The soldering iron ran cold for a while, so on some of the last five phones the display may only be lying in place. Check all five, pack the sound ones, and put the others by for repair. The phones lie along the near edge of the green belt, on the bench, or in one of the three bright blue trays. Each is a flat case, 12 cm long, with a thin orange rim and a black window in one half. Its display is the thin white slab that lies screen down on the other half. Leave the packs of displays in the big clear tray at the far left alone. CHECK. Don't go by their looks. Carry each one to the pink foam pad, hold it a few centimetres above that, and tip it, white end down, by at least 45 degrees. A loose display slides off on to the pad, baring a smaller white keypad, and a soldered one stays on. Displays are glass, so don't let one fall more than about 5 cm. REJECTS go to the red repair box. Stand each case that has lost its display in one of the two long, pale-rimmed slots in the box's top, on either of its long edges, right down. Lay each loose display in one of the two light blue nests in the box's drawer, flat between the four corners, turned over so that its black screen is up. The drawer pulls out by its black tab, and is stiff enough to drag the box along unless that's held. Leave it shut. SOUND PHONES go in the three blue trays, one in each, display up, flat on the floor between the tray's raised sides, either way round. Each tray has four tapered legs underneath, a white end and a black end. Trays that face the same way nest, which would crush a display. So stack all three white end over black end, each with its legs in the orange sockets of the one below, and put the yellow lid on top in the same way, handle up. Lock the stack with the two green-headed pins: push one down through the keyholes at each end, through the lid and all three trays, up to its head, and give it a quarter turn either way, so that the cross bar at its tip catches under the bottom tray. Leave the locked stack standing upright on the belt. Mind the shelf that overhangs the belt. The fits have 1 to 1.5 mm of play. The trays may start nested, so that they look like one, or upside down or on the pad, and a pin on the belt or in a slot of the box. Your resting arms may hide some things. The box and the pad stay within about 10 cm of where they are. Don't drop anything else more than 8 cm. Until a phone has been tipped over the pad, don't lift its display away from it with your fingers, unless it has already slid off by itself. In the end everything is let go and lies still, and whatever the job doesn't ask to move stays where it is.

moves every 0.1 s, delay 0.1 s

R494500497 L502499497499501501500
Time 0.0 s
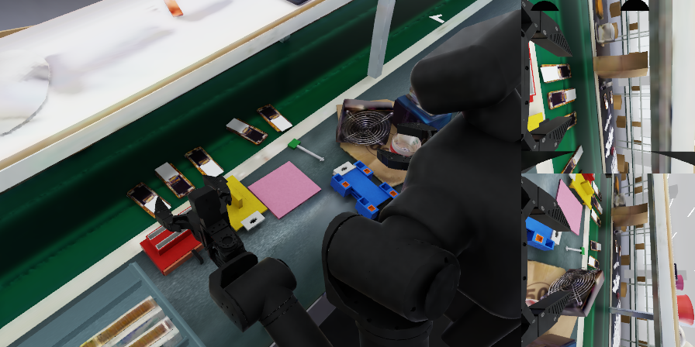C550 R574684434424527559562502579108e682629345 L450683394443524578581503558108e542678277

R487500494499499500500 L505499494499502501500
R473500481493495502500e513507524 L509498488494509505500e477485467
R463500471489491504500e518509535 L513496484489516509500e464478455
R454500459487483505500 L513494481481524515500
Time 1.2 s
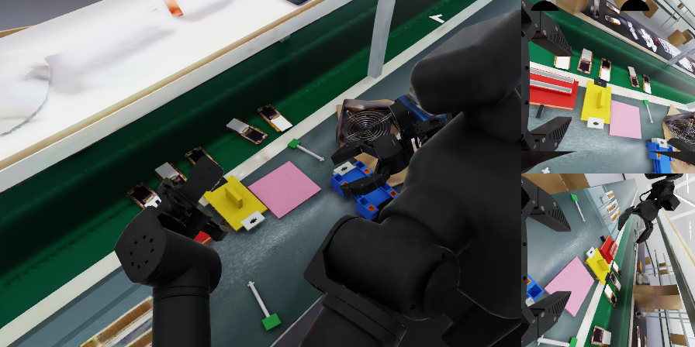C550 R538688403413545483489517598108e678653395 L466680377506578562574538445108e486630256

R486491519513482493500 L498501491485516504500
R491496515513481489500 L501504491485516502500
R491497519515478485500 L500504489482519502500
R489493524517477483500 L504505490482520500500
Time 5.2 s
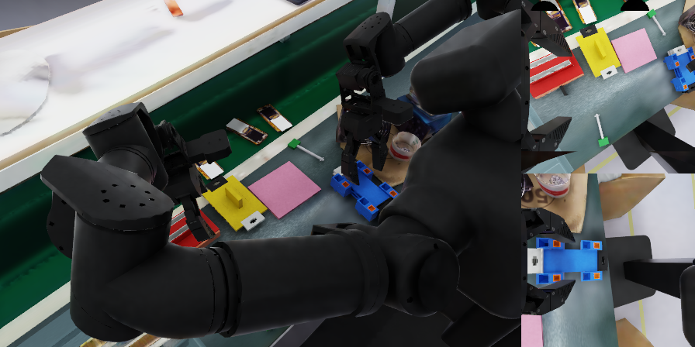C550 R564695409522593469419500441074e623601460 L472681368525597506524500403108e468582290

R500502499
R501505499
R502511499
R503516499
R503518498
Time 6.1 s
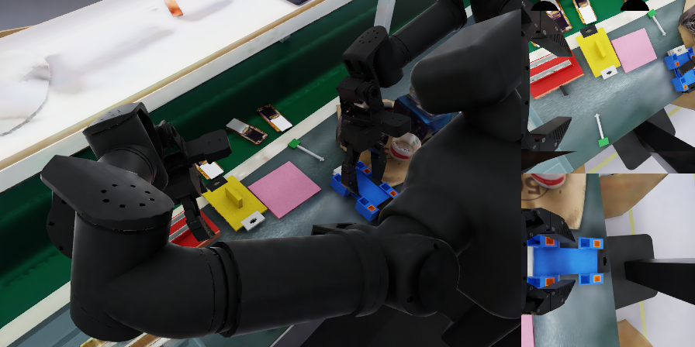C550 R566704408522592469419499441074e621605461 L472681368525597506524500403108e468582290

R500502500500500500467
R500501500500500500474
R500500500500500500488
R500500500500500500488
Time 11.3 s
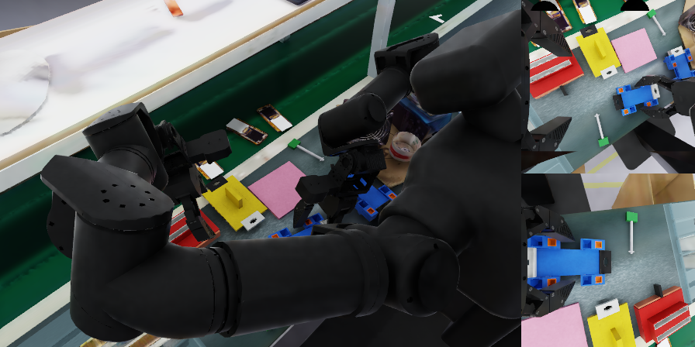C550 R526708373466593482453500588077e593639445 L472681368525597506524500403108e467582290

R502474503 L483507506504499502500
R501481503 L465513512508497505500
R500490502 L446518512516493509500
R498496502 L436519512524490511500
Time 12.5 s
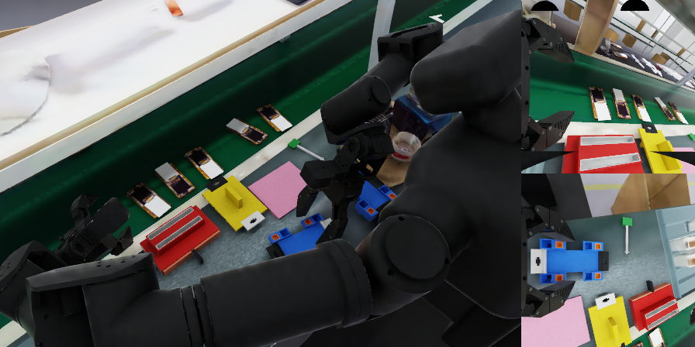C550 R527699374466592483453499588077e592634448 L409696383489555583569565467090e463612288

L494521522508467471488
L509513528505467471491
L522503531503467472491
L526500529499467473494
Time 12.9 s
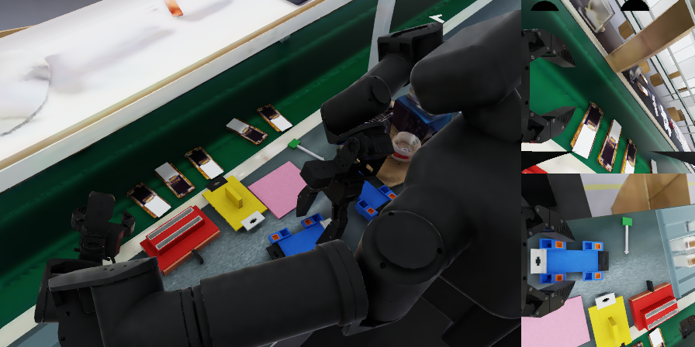C550 R527699374466592483453499588077e592634448 L404704391468554578593533516077e463616290

L531498528496466474500
L533497528493466476500
L538498528491471480500
L536498526491474484500
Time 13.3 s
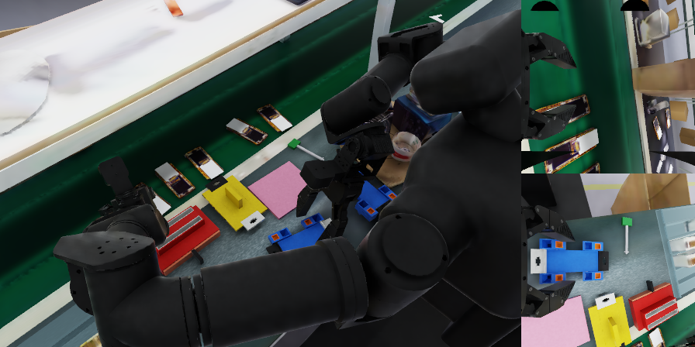C550 R527699374466592483453499588077e592634448 L415706399456573552578504562073e462611295

L528502519494484491500
L520506514497494496500
L509507503499497498500
L503502502
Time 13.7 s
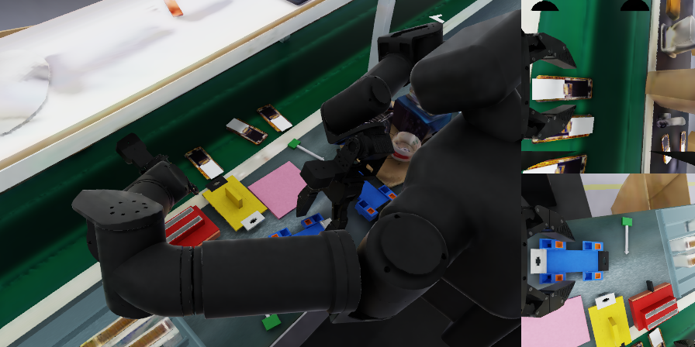C550 R527699374466592483453499588077e592634448 L424707405456582537564500577073e462610306

hold
hold
hold
L500502501
L499504501
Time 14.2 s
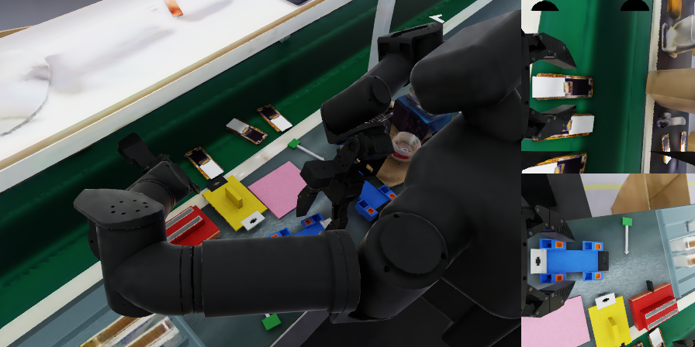C550 R527699374466592483453499588077e592634448 L424707406456582537564499577073e462610306

L498509502
L497513504
L497515503
L496515503
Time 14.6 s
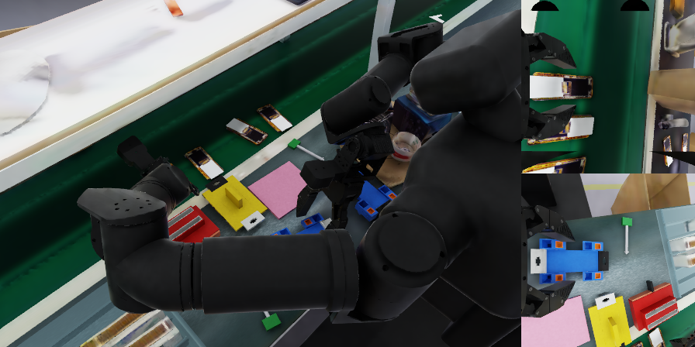C550 R527699374466592483453499588077e592634448 L423711407456582537564499577073e462612308

L497512501
L499509500
L500504500499500500467
L501502501499501500467
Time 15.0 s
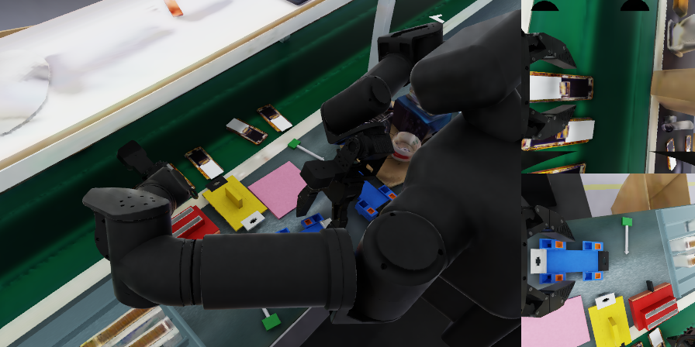C550 R527699374466592483453499588077e592634448 L422714407456582537563499577070e462613310

L500501500500501500474
L500501500500500500489
L500501499500500500489
L500501499500500500489
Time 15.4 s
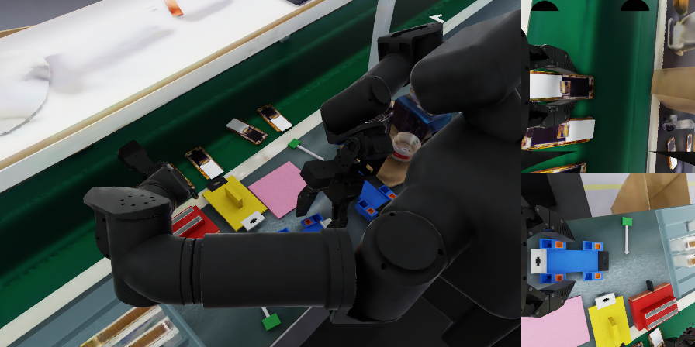C550 R527699374466592483453499588077e592634448 L422715408456582537564499577052e462613310

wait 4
L497488498500502500490
L495475496500504500490
L488483494500507501490
L485501493501510501490
L489509490499506500490
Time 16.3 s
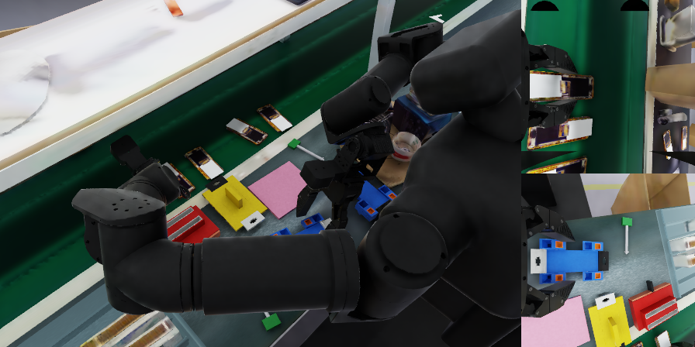C550 R527699374466592483453499588077e592634448 L420710406459582541570499571052e462610307

L494504493
L500498502
L500497503
L500498503
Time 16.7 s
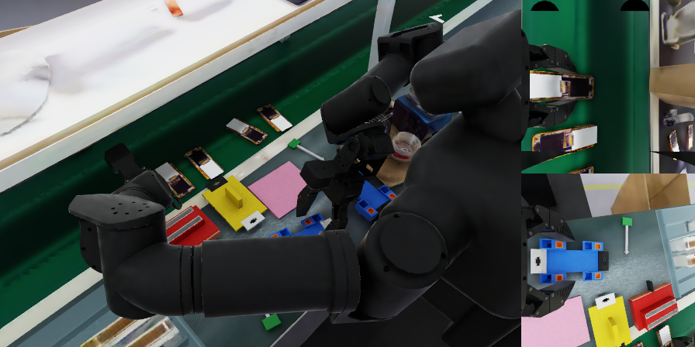C550 R527699374466592483453499588077e592634448 L418712403461582541572500569052e462610306

L500498502
L500498502
L500498501
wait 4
L501503500
L501506500
L501508500500499500490
L500507500
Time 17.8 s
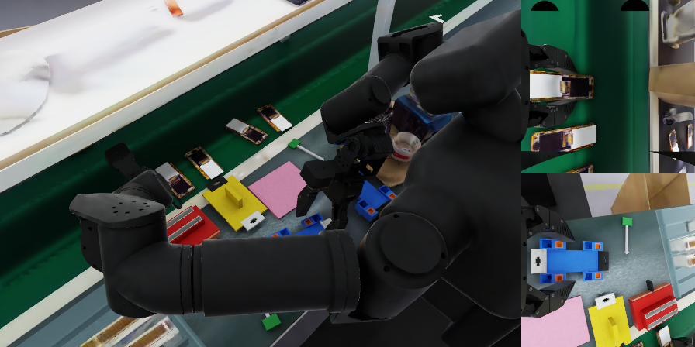C550 R527699374466592483453499588077e592634448 L418713404461582542572500569052e462611306

L500506499
L499506499
L500507500
L500505500
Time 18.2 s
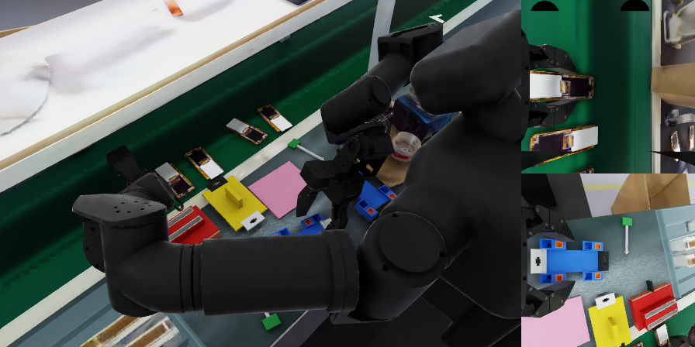C550 R527699374466592483453499588077e592634448 L418715404460582541572500570052e462612307

L500503499
L501503498
L500500500
hold
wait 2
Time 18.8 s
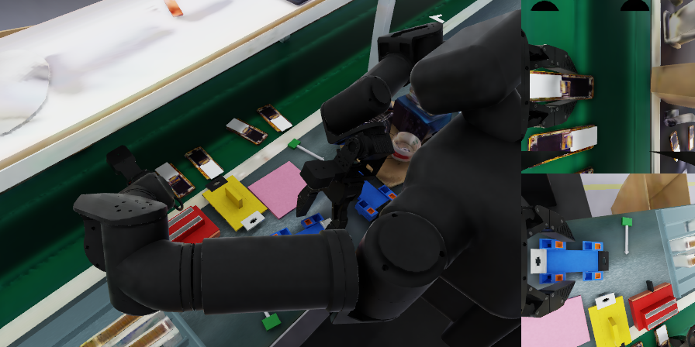C550 R527699374466592483453499588077e592634448 L418715404460582541572500570052e462612307

hold
R501497501 L504495503
R501495503 L507490505
R501492506 L519485521501503500490
R501491508 L528483534501505500490
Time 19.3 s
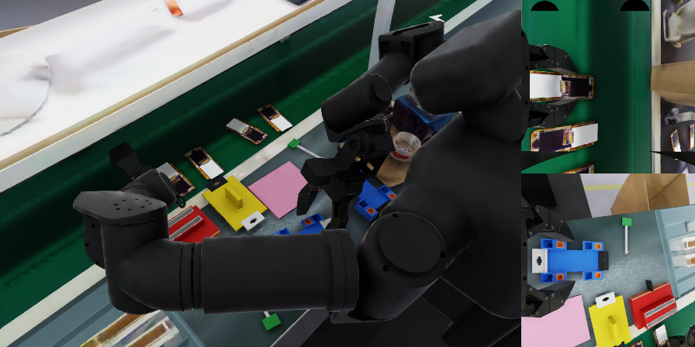C550 R527698375466592483453499588077e593633448 L420713406461582541572500569052e462611309

R501490509500501501500 L541486546501511500490
R501490508 L546488551501516501490
R502490507500502501500 L550492550501520501490
R501490507 L550493549501521500490
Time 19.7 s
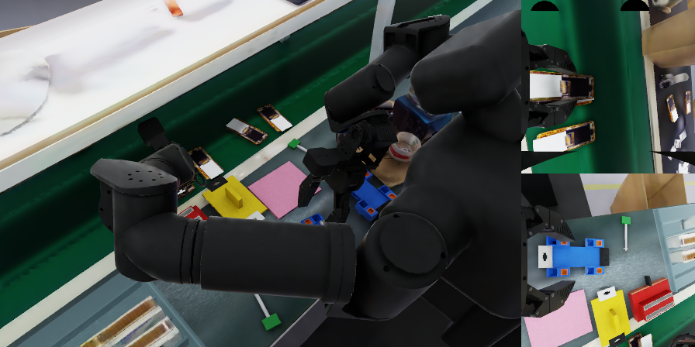C550 R528694378465592483454499589077e595631450 L437709424469582548583500555052e463609319

R501491508499502501500 L552496544500521500490
R500490508 L554496542500521501490
R502489508500502501500 L559498534500522501490
R502488508 L562500528501522500490
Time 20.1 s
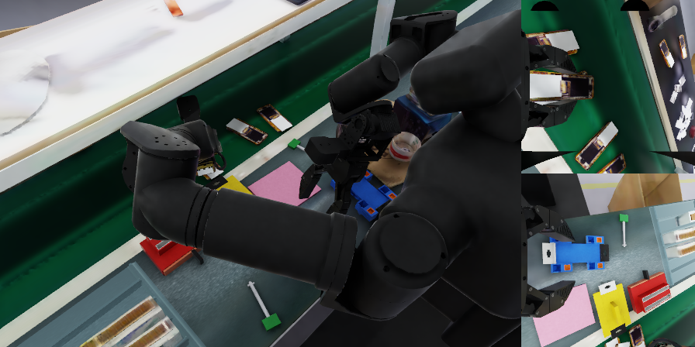C550 R528690381463591483456499590077e598629452 L459708442485582555596500527052e467608332

R502488510500502501500 L565501512500523500490
R501486512499503501500 L567502500500523500490
R502486512499503501500 L566502483500522500490
R501485512500503502500 L564502472500521500490
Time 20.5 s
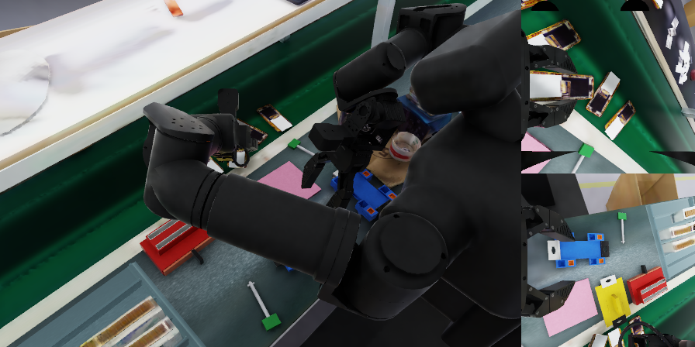C550 R529686385462591484459499591077e601625454 L486708446503582557600500494052e470607338

R501484511 L563500469500517500490
R501484512500502501500 L564497473500513500490
R501489509 L545489484511507496490
R501494505 L524481495522502493490
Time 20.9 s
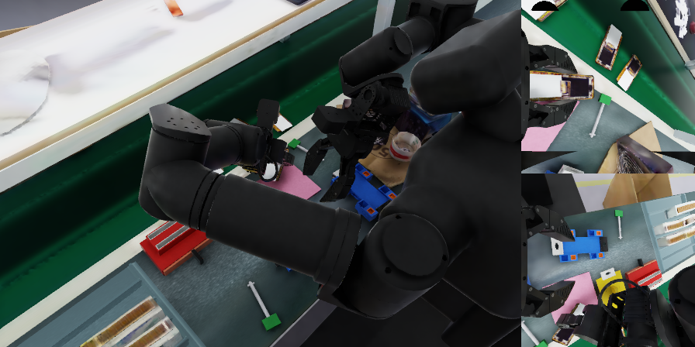C550 R529680389460590485462498592077e604622456 L511707437516580558596500473052e468607335

R501498501 L505482491528499489490
L503484486530500488490
L497491483525499489490
L498495485520499491490
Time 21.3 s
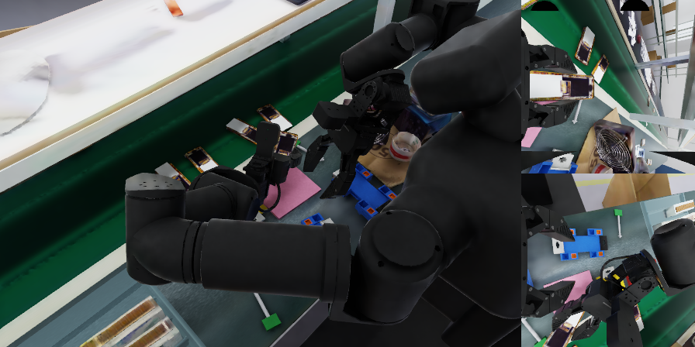C550 R529679390459590485462498592077e605621457 L514697435525548584596500471052e464619319

L497495489518499493490
L496496490516499494490
L496496492513500495490
L496497493511500496490
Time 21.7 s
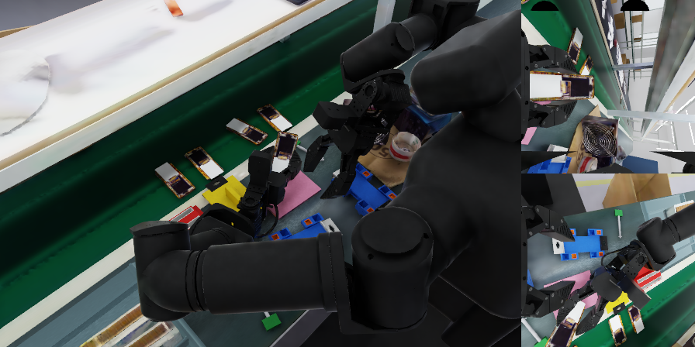C550 R529679390459590485462498592077e605621457 L513694431528522593596499471052e466632312

L497497495508499497490
L499499496505500498490
hold
hold
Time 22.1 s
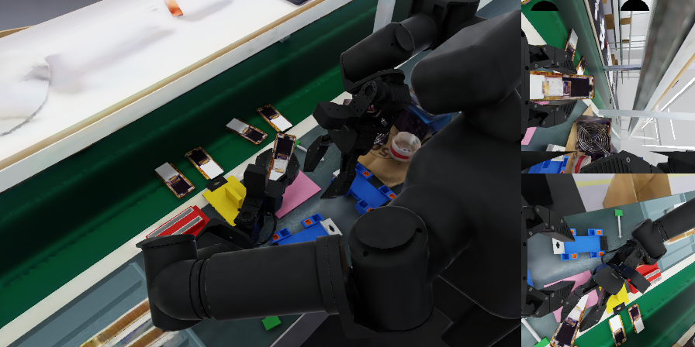C550 R529679390459590485462498592077e605621457 L512694429529512595596499471052e468638311

L501498500
L501498500
hold
hold
hold
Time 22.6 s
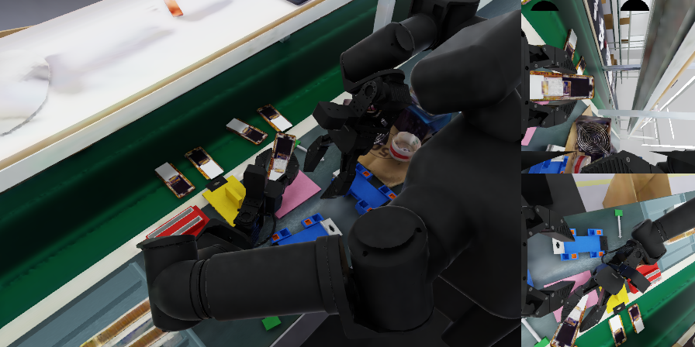C550 R529679390460590485462498592077e605621457 L512693429529511595596499471052e468638312

hold
L500500502
L501501503
L502502507
L502503509
L503504512
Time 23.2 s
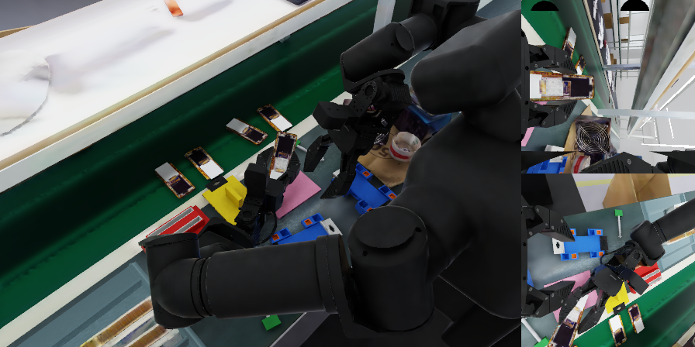C550 R529679390459590485462498592077e605621457 L513693431529511595596499471052e469639313

L503505514
L503505514
L503505514
R495496501 L502501514
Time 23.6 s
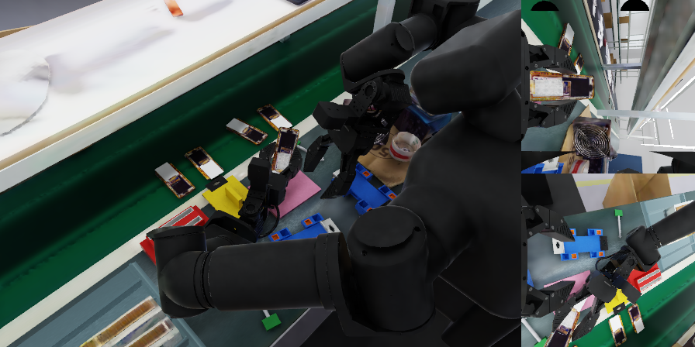C550 R529679390459590485462498592077e605621457 L515695436529511595596499471052e470641317

R490493502499501501500 L502496513
R475482503499510509492 L484475497503495490490
R465474503499519517492 L467457482506491479490
R467474501499520523479 L456457469507489472490
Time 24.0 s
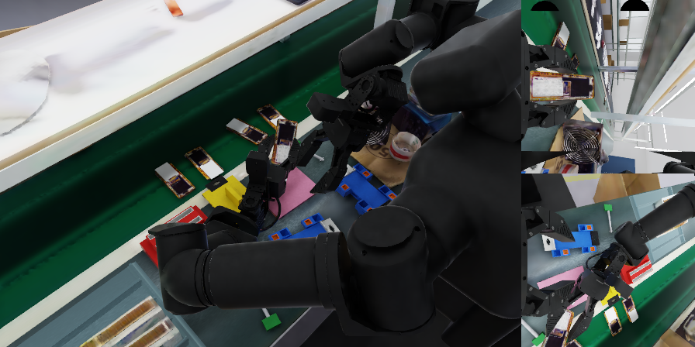C550 R522673391451586489472496596074e605622456 L512688438526505596596490475052e470641316

R473477500499518526483 L459460465507489470490
R476480499498517529475 L459464464507489471490
R476481499498516531483 L461464465507489472490
R480487498498514529480 L465468469506490475490
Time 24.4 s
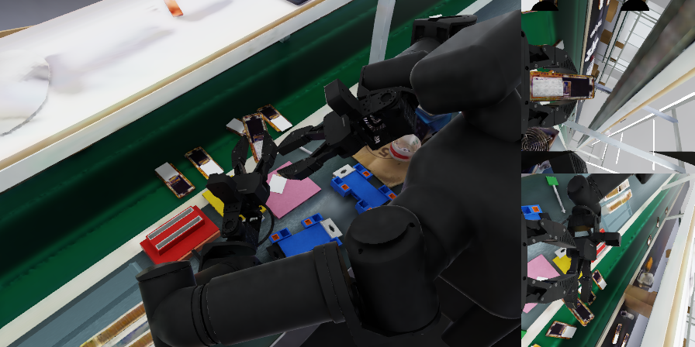C550 R508662394419558507502491600050e610634453 L494672424508487599588454487052e469641300

R482490497497512528487 L471472472506492478490
R482493498496511529490 L473474475506493479490
R481496500496511530495e516548460 L473474476505492479490
R479500501497509525500e504540463 L472471475505493481490
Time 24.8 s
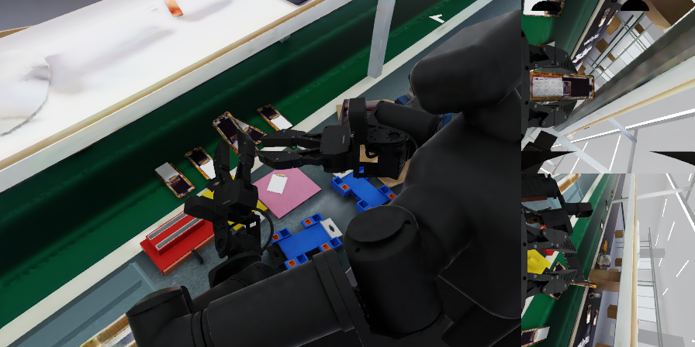C550 R498653396404515523523500597034e616652443 L481661412490479597570429491052e470639289

R478502503497507520500 L471469474505494483490
R482499504498504511500 L478476481503496490490
R489503501 L488483488501499496490
R495499500 L495492495
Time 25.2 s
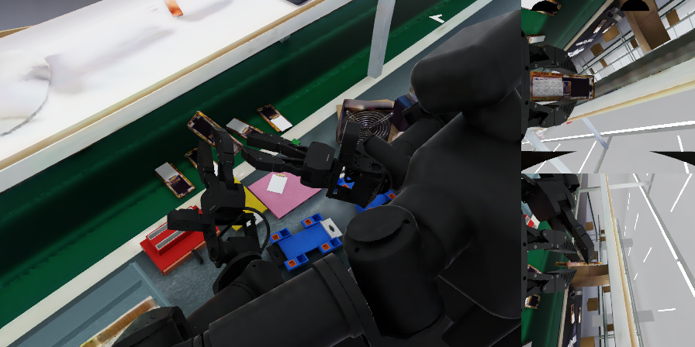C550 R490653397405494531530509595033e615663432 L471651404479476595555417492052e471633279

R498498500 L497496498
R500498500
R500498499
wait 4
R498499501
R496499502
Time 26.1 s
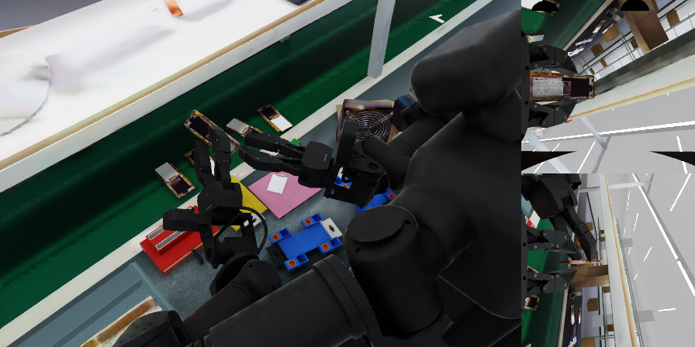C550 R489653397405494531530510595033e614663432 L470649403479476595555417492052e471631277

R491499504
R487500505
R485499506
R485499507
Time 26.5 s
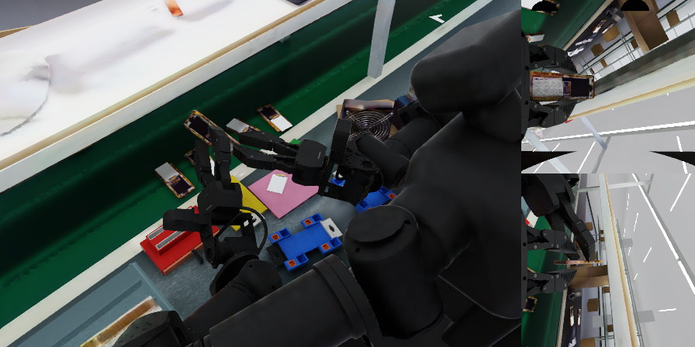C550 R486652398405494530530510595033e612663432 L470649403479477595555417492052e471631277

R489499505
R493499503
R497500501500500499468
R499501501500500499468
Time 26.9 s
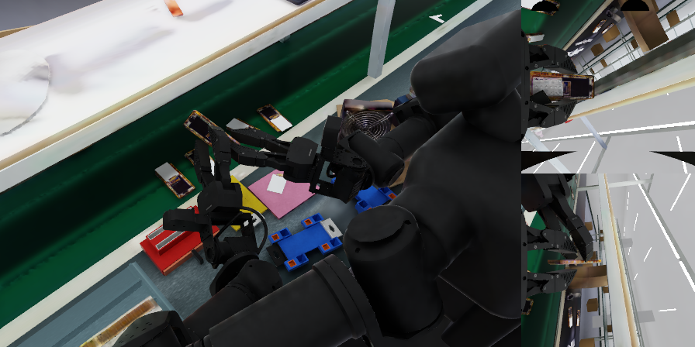C550 R482652400405494531530510595028e610663432 L470649403479477595555417492052e471631277

R500500501500500500477
R500501500500499500493
R500501500500500500493
R500501500501500500493
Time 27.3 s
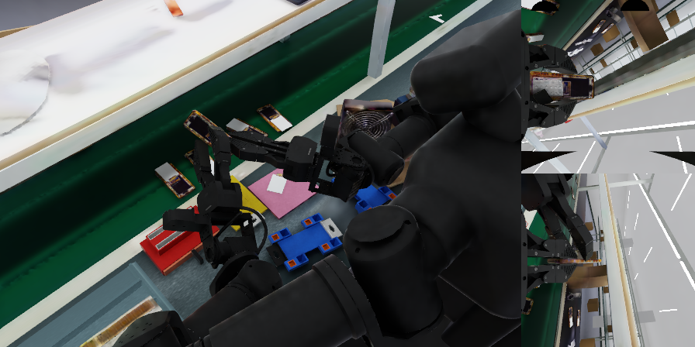C550 R482652400405494530530510595008e610662432 L470649403479476595555417492052e471631277

hold
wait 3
L500500500500500500522
L500500500500500500522
L500500500500500500518
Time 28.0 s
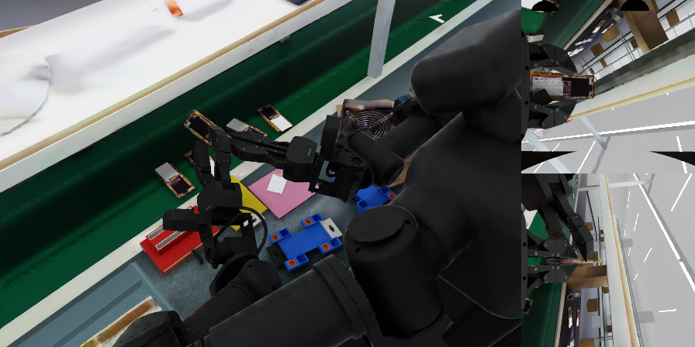C550 R482652400405494530530510595008e610662432 L470649403479476595555417492060e471631277

L500500500500500500507
hold
hold
hold
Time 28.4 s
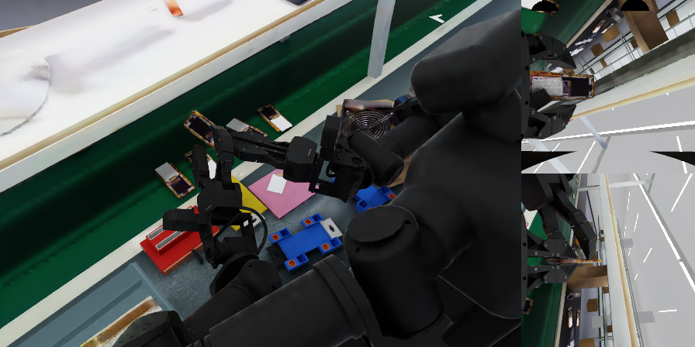C550 R482652400405494530530510595008e610662432 L470649403479476595555417492072e471631276

hold
L501501497
L502502494
R498503499 L503504486
R496506499499499499493 L503507480
R487530501499485493493 L502506486
R480552504499471487493 L501504494
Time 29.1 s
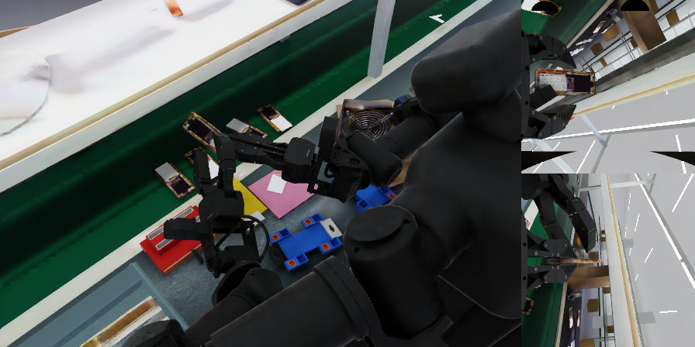C550 R480655398403496525525510596008e610661433 L471650398479476595555417491072e472630274

R476559512502466484493
R472549507503463484493e494472524
R462537497505461484493e464474514
R453531489505460484493
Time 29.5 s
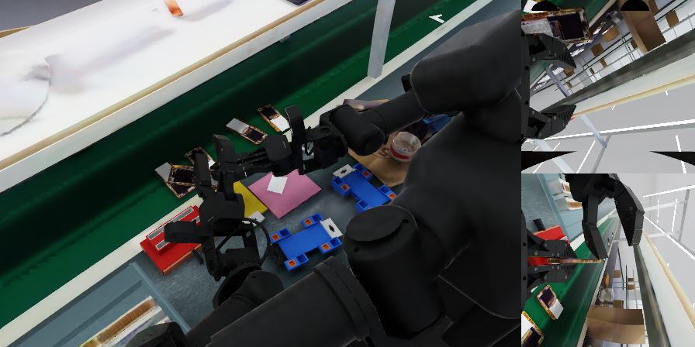C550 R470678396406520473474508596008e610651442 L472651397479476595555417492072e472630273

R452517483504466487493
R457514483504472489493
R471511486503483494493
R481511493502493497493
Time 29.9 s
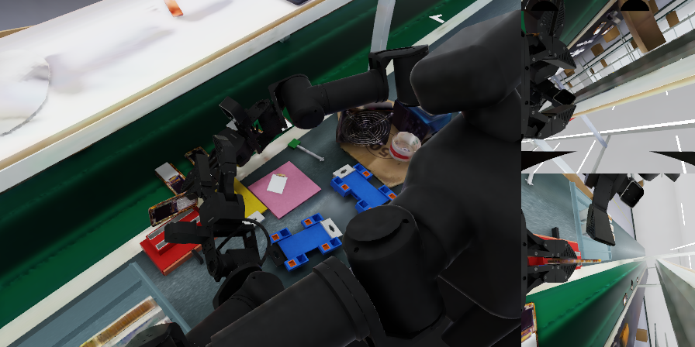C550 R454687389433536436435511575008e585642439 L472651397479476595555417492072e472630273

R493508497
R497502498
R499498499
R499499499
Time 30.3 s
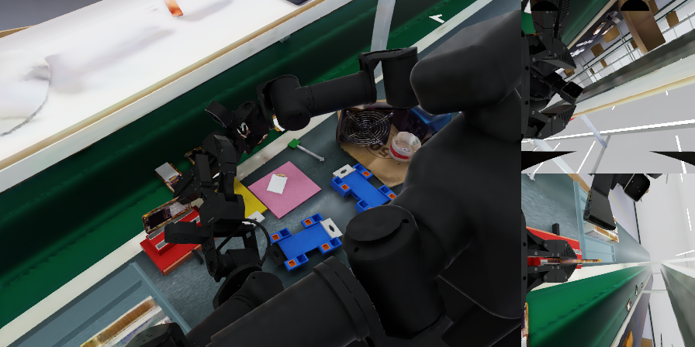C550 R451689388436539434432512572008e578641434 L472651397479476595555417492072e472630273

hold
hold
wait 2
R500503499
R500506499
